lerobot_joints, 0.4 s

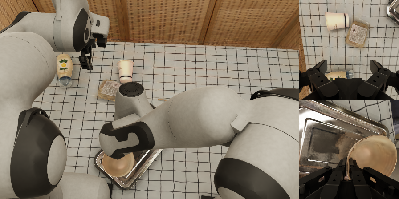R joints 26 11 31 -146 23 147 99, 190 134 61, -31 9 -95, -90 28 32, 5. L joints 3 -8 1 -139 0 130 44, 468 285 221, 0 0 -100, -100 -8 0, 85. Camera -5 20 1025, 38 4 -92, 12 -99 0
{"right_j1.pos": 26.1, "right_j2.pos": 10.9, "right_j3.pos": 31.4, "right_j4.pos": -145.8, "right_j5.pos": 23.0, "right_j6.pos": 147.4, "right_j7.pos": 98.8, "right_grip.pos": 6, "left_j1.pos": 3.1, "left_j2.pos": -8.4, "left_j3.pos": 1.3, "left_j4.pos": -138.6, "left_j5.pos": 0.2, "left_j6.pos": 130.0, "left_j7.pos": 44.4, "left_grip.pos": 100}

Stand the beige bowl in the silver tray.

{"right_j1.pos": 27.0, "right_j2.pos": 12.1, "right_j3.pos": 30.4, "right_j4.pos": -146.0, "right_j5.pos": 19.5, "right_j6.pos": 150.0, "right_j7.pos": 100.0, "right_grip.pos": 0, "left_j1.pos": 3.1, "left_j2.pos": -8.4, "left_j3.pos": 1.3, "left_j4.pos": -138.6, "left_j5.pos": 0.2, "left_j6.pos": 130.0, "left_j7.pos": 44.4, "left_grip.pos": 100}
